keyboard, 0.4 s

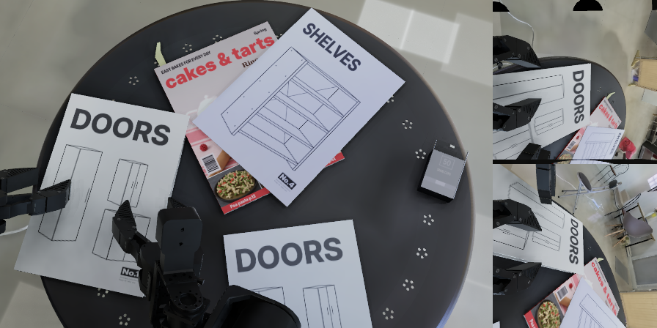R -148 910 232, -33 60 73, 93 33 15, 61. L -304 915 274, 42 77 48, 89 -26 -38, 60. Camera 941, 0 95 32, 100 0 0

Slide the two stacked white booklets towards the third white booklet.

R> d8 f2 w36 i3 q2 x1 L> d5 f2 w35 i13 q1 l2
